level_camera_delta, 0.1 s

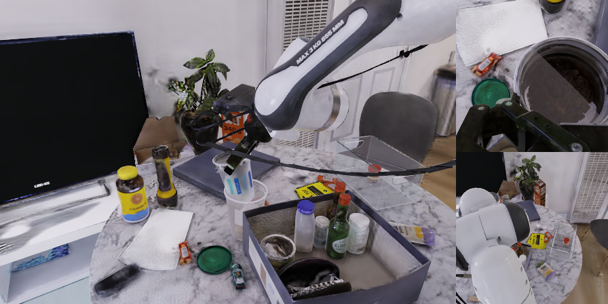R 8 381 680, -45 86 23, 45 -1 89, 87. Camera 596, -1 45 89, 100 3 0

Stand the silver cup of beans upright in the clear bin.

R522475493500500499501
